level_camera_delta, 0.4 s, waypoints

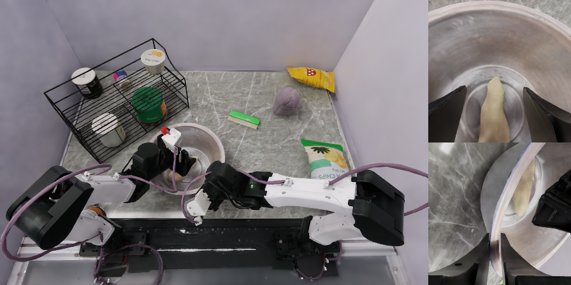R -7 760 292, -61 76 23, -54 -61 58, 15. L -84 772 410, 63 33 71, 77 -14 -62, 73. Camera 861, 2 86 51, 100 -2 0

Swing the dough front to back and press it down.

R500500500500500500492 L489508483475503531499
